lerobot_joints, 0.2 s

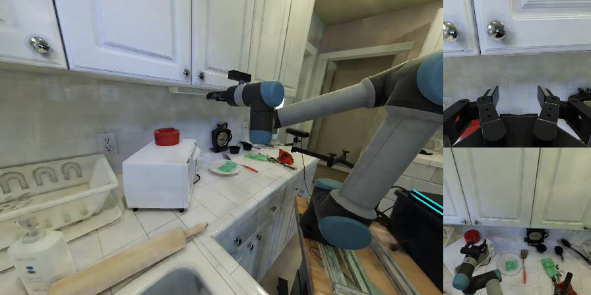R joints -184 -101 123 -198 -118 4, 509 -12 431, 85 -52 -7, -52 -85 -3, 55. Camera 252 633 429, 30 -90 -31, -94 -33 6
{"j1.pos": -183.7, "j2.pos": -100.6, "j3.pos": 123.3, "j4.pos": -197.8, "j5.pos": -117.6, "j6.pos": 4.2, "grip.pos": 65}

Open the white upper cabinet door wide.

{"j1.pos": -184.3, "j2.pos": -88.3, "j3.pos": 122.0, "j4.pos": -232.5, "j5.pos": -113.7, "j6.pos": -6.6, "grip.pos": 65}
